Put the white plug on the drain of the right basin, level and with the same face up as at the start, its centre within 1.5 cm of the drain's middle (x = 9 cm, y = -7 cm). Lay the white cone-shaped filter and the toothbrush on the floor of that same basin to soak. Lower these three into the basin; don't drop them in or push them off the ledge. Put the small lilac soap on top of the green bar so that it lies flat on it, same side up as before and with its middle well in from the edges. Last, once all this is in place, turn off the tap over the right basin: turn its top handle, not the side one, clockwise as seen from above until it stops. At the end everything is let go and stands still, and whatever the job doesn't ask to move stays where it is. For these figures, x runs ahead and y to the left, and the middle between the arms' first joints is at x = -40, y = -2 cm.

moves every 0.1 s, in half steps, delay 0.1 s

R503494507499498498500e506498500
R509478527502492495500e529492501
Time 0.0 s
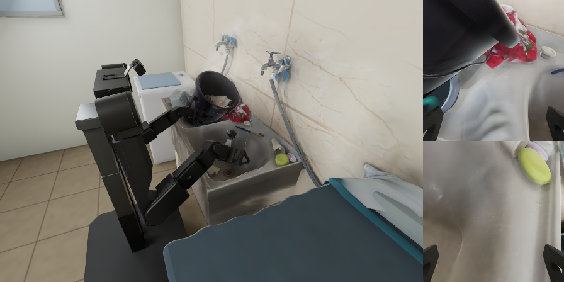C535 R535657430574560530560461430099e453662363 L494656538588533535544473414099e386672495

R515456554503484490500e558478498
R524430575503476486500e592462498
R524414587501470480500e611446496
R522414588498468479500e621430495
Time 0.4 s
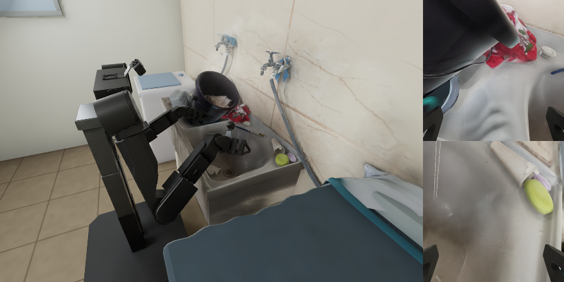C535 R537648441573555540566458437099e464657363 L494656538588533535544473414099e386672495

R517420584493466481500e624412493
R516424571488470481500e624394491
R516430556484472483500e615378486
R518444538478476483500e603366482
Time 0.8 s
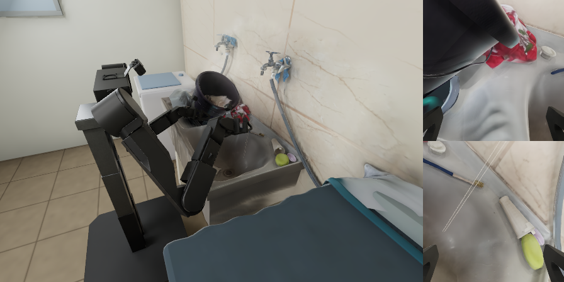C535 R538632458568548555573447456099e487640361 L494656538588533535544473414099e386672495

R529452512476486484500e584360479
R533464491476492488500e565360474
R541470473475498491500e546364471
R547474455475504493500e529374469
